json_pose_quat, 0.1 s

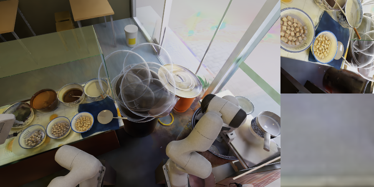R 264 -732 -8, 4 -3 -100, -94 -34 -3, 77. L 161 654 412, 33 -58 -74, 47 -58 67, 76. Camera -154 -25 1219, 56 -2 -83, -2 -100 1
{"right": {"position": [0.264, -0.732, -0.008], "rotation": [0.001, 0.817, -0.576, 0.025], "gripper": 0.077}, "left": {"position": [0.161, 0.654, 0.412], "rotation": [0.353, 0.885, 0.296, 0.069], "gripper": 0.076}}

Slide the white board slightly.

{"right": {"position": [0.276, -0.771, -0.010], "rotation": [0.011, 0.817, -0.575, 0.032], "gripper": 0.078}, "left": {"gripper": 0.078}}
